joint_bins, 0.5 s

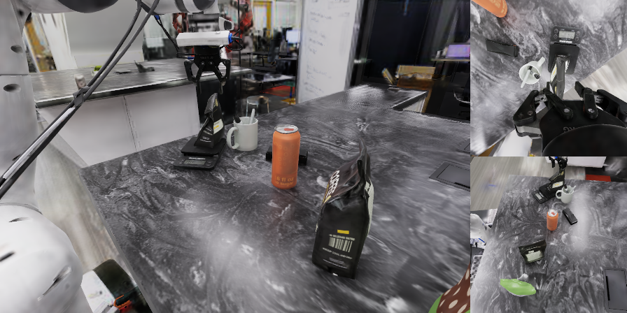R joints 4 11 21 -90 -3 103 -13, 585 245 197, 4 3 -100, -60 80 0, 64. Camera 21 -360 377, 66 60 -45, 66 -75 -3

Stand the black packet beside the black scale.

128 130 128 112 127 145 129 174
